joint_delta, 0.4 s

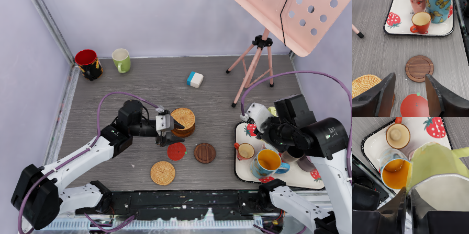R joints 21 52 79 -88 -1 -35, 141 -268 258, 44 19 -88, 78 -57 27, 7. L joints -37 67 40 7 48 24, 197 7 206, 5 -97 -22, -99 -1 -15, 42. Camera -172 10 951, 50 2 -86, -1 -100 -2

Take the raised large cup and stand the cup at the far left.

R604542433579438241493 L500499500500500500501
